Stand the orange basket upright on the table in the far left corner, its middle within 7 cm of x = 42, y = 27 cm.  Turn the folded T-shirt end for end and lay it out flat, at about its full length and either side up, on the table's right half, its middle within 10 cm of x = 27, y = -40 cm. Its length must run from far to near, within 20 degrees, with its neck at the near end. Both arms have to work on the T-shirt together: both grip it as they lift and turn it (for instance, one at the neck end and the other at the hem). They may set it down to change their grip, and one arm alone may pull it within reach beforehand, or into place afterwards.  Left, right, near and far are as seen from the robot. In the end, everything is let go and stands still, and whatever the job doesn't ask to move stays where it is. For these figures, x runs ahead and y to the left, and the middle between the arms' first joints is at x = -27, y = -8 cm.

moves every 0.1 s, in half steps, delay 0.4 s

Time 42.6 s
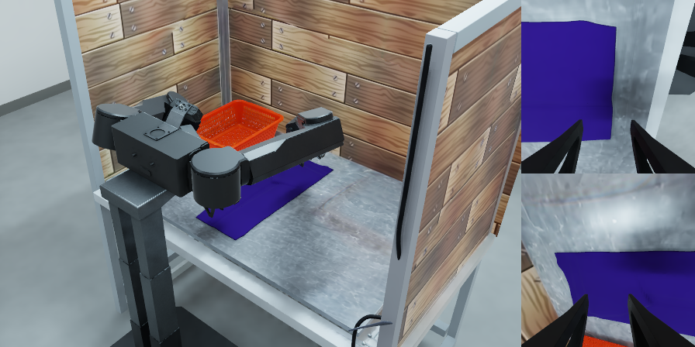C534 R541771663521595522429530437040e542686586 L463787608502600498439499421049e427716674

R505512503 L504516505
R505512503499498498500 L500518500503502500500
R508512501 L500518497
R509512498 L501514502
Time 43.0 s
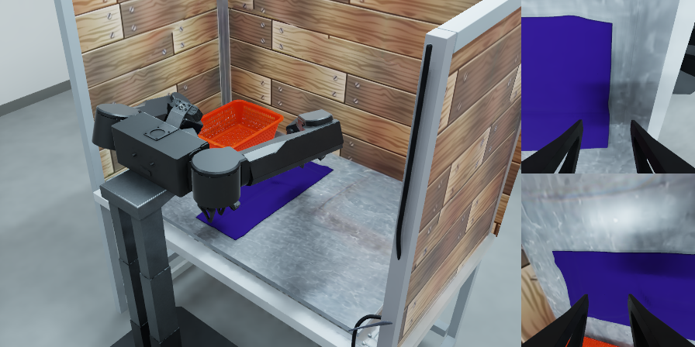C534 R542773664521595523431531435040e542688587 L462791607500600499438499422049e430717673

R510512497 L501508504
R509512495 L502506506
R506512495 L502504506
R502510496 L502504506
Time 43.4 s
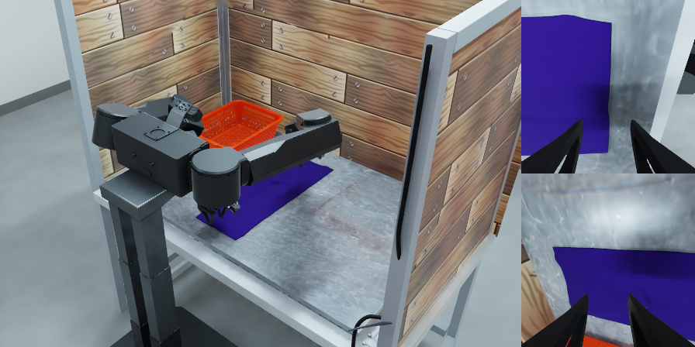C534 R541773665521595523433532433040e541688587 L462793606500600500437500422049e431718672

R504504499 L502504506
L501504504
hold
hold
